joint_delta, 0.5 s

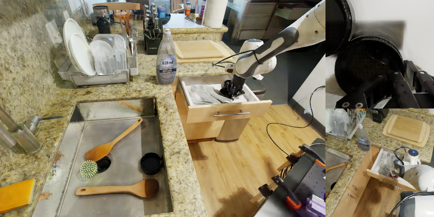R joints -19 44 2 -103 -2 147 -88, 611 -182 -104, -2 1 -100, -95 32 2, 18. Camera 263 614 504, 58 -44 -68, -59 -80 2

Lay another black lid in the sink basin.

R499503500498495515505482
